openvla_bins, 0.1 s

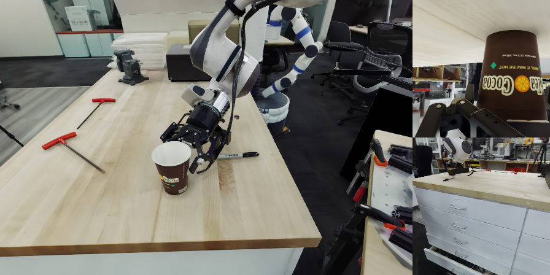R -75 67 514, -47 78 -40, 85 29 -43, 88. Camera 408, -1 -83 -56

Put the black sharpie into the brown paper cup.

134 121 134 128 128 128 254
